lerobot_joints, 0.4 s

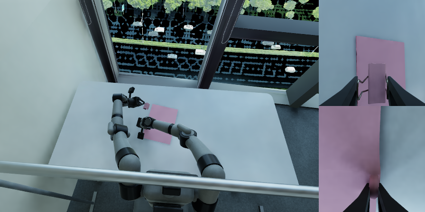R joints -54 -18 -86 -46 -50 -5 -59, 467 167 24, 32 -5 -95, 18 98 1, 8. L joints -47 16 -6 -37 28 58 -51, 601 208 112, 37 -69 -62, -15 -70 69, 32. Camera -108 45 1259, 52 2 -85, 8 -100 2
{"right_j1.pos": -53.6, "right_j2.pos": -17.9, "right_j3.pos": -86.2, "right_j4.pos": -46.4, "right_j5.pos": -49.8, "right_j6.pos": -5.1, "right_j7.pos": -59.2, "right_grip.pos": 9, "left_j1.pos": -46.6, "left_j2.pos": 15.9, "left_j3.pos": -6.3, "left_j4.pos": -36.5, "left_j5.pos": 27.7, "left_j6.pos": 57.9, "left_j7.pos": -50.9, "left_grip.pos": 36}

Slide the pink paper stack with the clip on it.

{"right_j1.pos": -60.1, "right_j2.pos": -10.3, "right_j3.pos": -90.9, "right_j4.pos": -65.9, "right_j5.pos": -43.3, "right_j6.pos": 5.7, "right_j7.pos": -65.1, "right_grip.pos": 0, "left_j1.pos": -46.8, "left_j2.pos": 22.6, "left_j3.pos": -23.4, "left_j4.pos": -39.5, "left_j5.pos": 51.8, "left_j6.pos": 53.7, "left_j7.pos": -40.9, "left_grip.pos": 30}
